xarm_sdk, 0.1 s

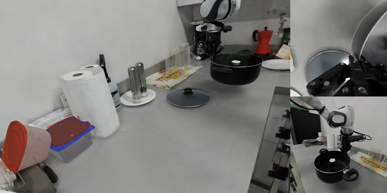R 572 -367 183, -1 0 -100, -99 13 1, 4. Camera 257 599 469, 60 -67 -44, -78 -61 -13
arm.set_servo_cartesian([572.0, -367.4, 183.3, 179.4, -0.3, -97.3])
arm.set_gripper_position(36)

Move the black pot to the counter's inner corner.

arm.set_servo_cartesian([580.4, -407.2, 154.3, 179.9, 0.1, -90.6])
arm.set_gripper_position(3)
